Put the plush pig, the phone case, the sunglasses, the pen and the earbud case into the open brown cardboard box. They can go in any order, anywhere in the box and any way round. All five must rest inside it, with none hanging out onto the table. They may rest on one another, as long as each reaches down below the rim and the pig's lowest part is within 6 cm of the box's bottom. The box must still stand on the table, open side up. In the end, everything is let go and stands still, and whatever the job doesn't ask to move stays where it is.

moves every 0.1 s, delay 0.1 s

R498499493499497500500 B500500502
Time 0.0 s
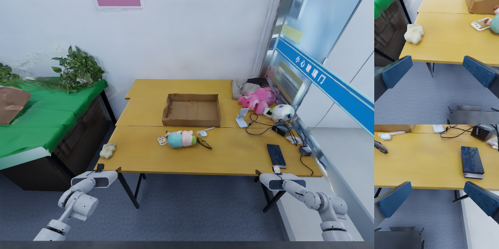C543 R606697365501568573600499500094e609642237 L395694369498566575600500503094e393642240 E500543

R496498486498494500500 L503499500
R493496474495487499500 L503499500
R490494465493480498500
R490494462491475498500
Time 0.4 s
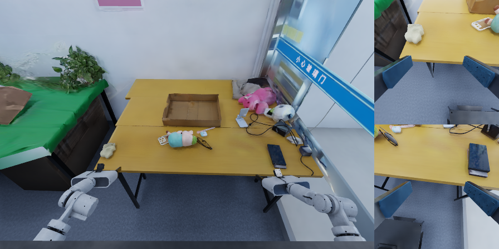C543 R603696355488573567598499519094e622639234 L395694369498566575600500503094e393642240 E500543

R491494461490472497500
R493494463490471495500
R491494464490471495500
R493493464492472493500
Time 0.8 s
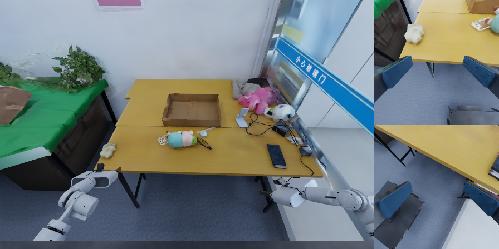C543 R597693338466583544580500560094e644629237 L395694369498566575600500503094e393642240 E500543

R492493463493472492500
R492493463494475493500
R493493464495478493500
R496496473496486495500
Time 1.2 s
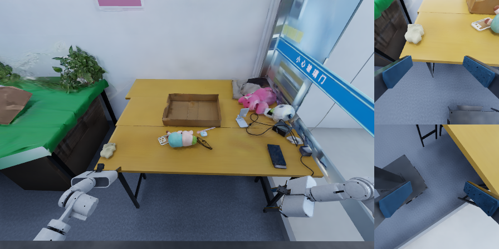C543 R592690321462590522550500586094e653622242 L395694369498566575600500503094e393642240 E500543

R498497482498492497500
R500499492500497498500e508492502
R502501499e506494502
R503501501
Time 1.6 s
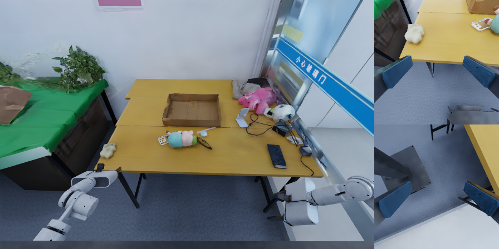C543 R591689316463591517544500590094e656619244 L395694369498566575600500503094e393642240 E500543

R502501501
R502501501
R502501501
hold
B505501503
B510503506
B514504508
B518505509
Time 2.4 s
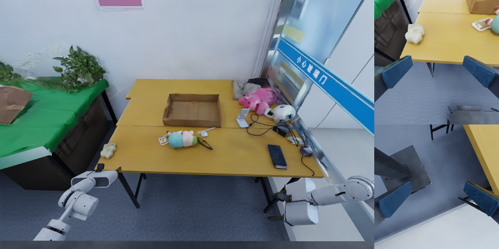C543 R591689318463591517544500590094e656619246 L395694370498566575600500503094e393642240 E500543

B519506510
B519506511
B518506511
B518506511
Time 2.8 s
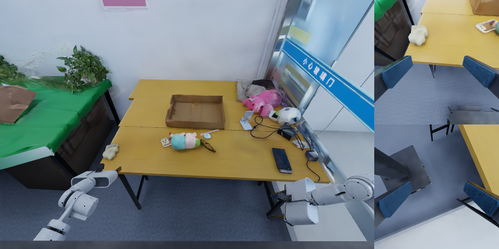C543 R588687318464591518545500589094e652617245 L393692372499566575600500502094e389641243 E500543

B518506511
B518506511
B519506511
B519506511
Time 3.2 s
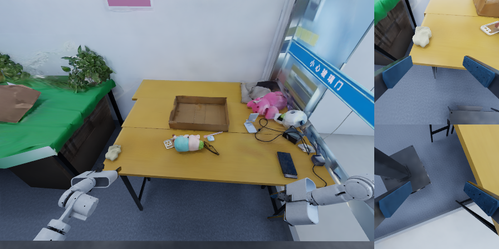C543 R591688318463591517542500591094e657618247 L395693368497566575600500504094e394641239 E500543

B519506511
B518506511
B518506511
B518506511
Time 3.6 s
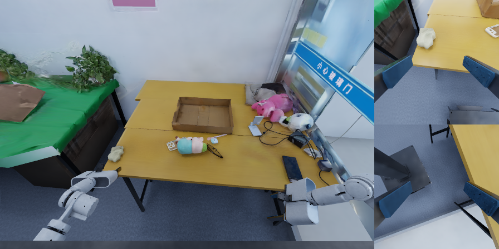C543 R590691321463591517544500590094e655621249 L394696373498566575600500503094e392645243 E500543

B518506511
B519506511
B519506511
B519506511
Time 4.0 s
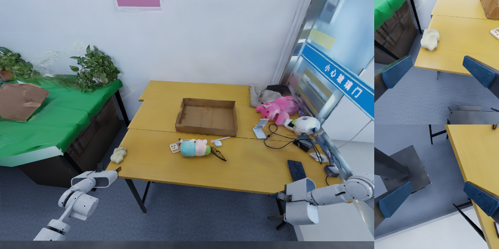C543 R590687315463591517543500590094e656617243 L394693366498566575600500504094e393641236 E500543

B519506510
B518506511
B518506511
B518506511
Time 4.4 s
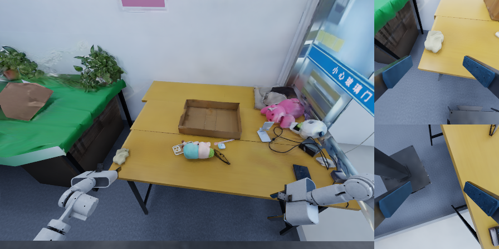C543 R592687320463591517543500590094e657617248 L395692371498566575600500503094e394641242 E500543

B518506511
B519506511
B519506511
B519506511
